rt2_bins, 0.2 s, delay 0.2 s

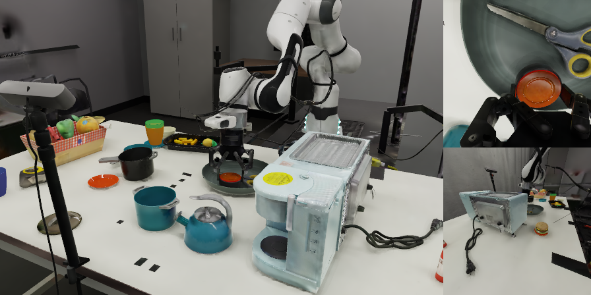R 654 -147 41, 17 5 -98, -36 93 -1, 72. Camera 1616 296 555, -84 -41 -36, -44 90 0

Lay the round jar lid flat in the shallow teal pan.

0 120 104 133 128 128 124 161
